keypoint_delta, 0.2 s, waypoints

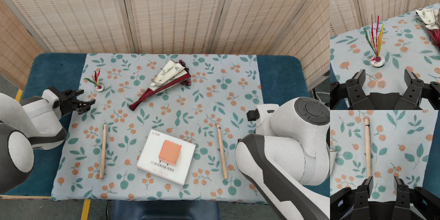R 292 695 155, 0 100 -1, 100 0 5, 38. L -364 805 417, 53 54 65, 78 -1 -63, 70. Camera 864, -1 92 40, 100 1 0

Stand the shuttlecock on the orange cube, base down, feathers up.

R500500500 L491515510496490513501489504
